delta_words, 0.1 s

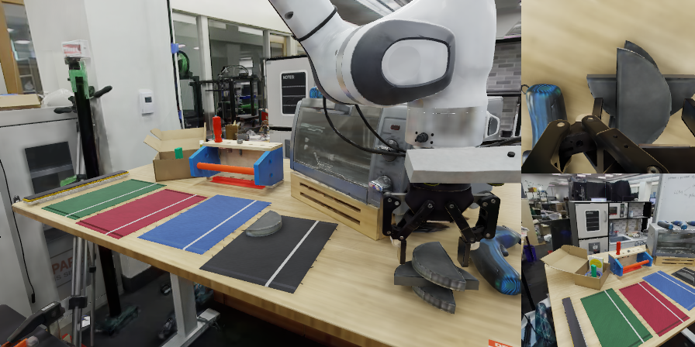R 228 261 417, 0 100 0, -98 0 19, 72. Camera 305, -1 28 96, 100 5 0

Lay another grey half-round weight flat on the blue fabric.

R right 0 tipaway 0 close 1
